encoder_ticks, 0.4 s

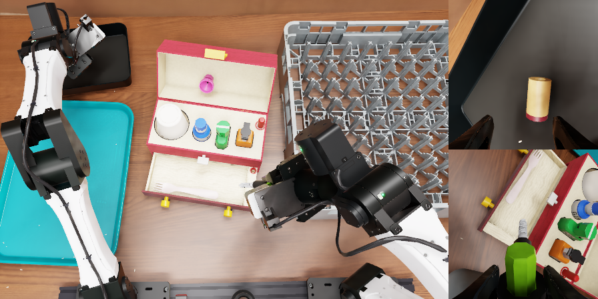R joints 35 66 66 -64 -17 -79, 195 -58 235, 22 50 -84, 84 34 42, 28. L joints 16 142 122 -37 -1 61, 593 406 69, 52 14 -84, -58 -66 -47, 41. Camera 32 36 907, 33 -1 -94, -2 -100 1
2441,2800,2803,1324,1857,1145,28,2227,3666,3431,1632,2038,2741,41

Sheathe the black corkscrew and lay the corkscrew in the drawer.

2341,2977,2916,1215,1650,1515,23,2181,3494,3314,1653,2143,2826,49
